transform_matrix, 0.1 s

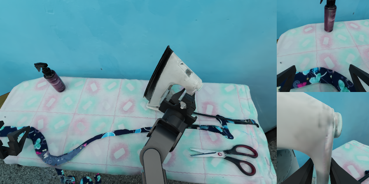R 516 -260 114, 88 -47 -5, -47 -86 -17, 26. L 386 292 81, 86 -11 -50, -12 -99 0, 99. Camera 239 -159 560, 52 10 -85, 8 -99 -7
right matrix: -0.037 -0.475 0.879 0.516 -0.175 -0.863 -0.473 -0.260 0.984 -0.171 -0.051 0.114; gripper: 0.026
left matrix: 0.499 -0.122 0.858 0.386 -0.061 -0.993 -0.106 0.292 0.864 0.000 -0.503 0.081; gripper: 0.099

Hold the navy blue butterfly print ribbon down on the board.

right matrix: -0.078 -0.502 0.861 0.522 -0.202 -0.838 -0.507 -0.282 0.976 -0.214 -0.036 0.118; gripper: 0.000
left matrix: 0.498 -0.121 0.859 0.386 -0.059 -0.993 -0.105 0.292 0.865 0.001 -0.502 0.081; gripper: 0.100
